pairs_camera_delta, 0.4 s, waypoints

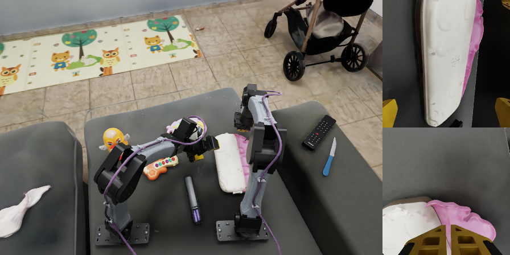R 240 8 1008, 0 50 87, 99 15 -8, 0. L 77 105 933, 75 27 60, 65 -49 -58, 90. Camera 935, 1 -54 -84

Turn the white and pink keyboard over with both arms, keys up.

R: position x=+11 y=+12 z=-19 rotation rx=-2.3 ry=+2.7 rz=+5.1 | L: position x=+0 y=+0 z=+0 rotation rx=+0.2 ry=-0.5 rz=+0.0 grip=+1
